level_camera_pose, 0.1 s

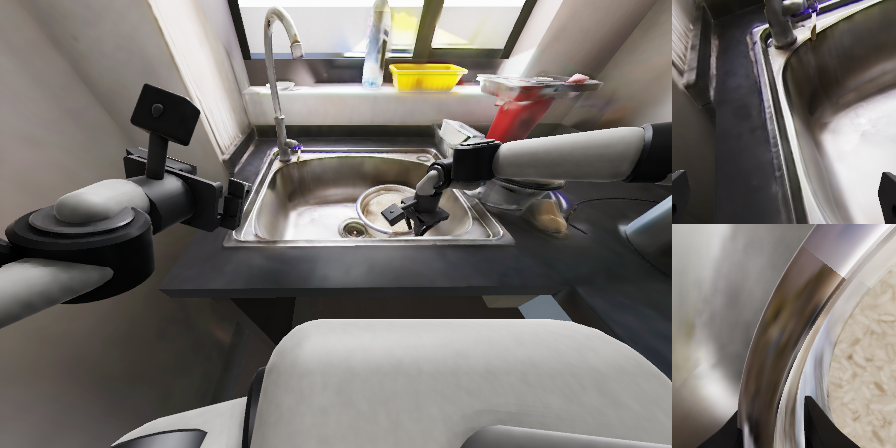R 219 390 342, 4 99 -11, -33 11 94, 22. L -188 169 260, 6 36 93, 95 28 -17, 89. Base. Camera 282, 0 72 70, 100 0 0
R555598335504599489467511594022 L453542315506536593595528483089 B500500500

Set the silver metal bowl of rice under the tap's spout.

R554598335504599489467512594000
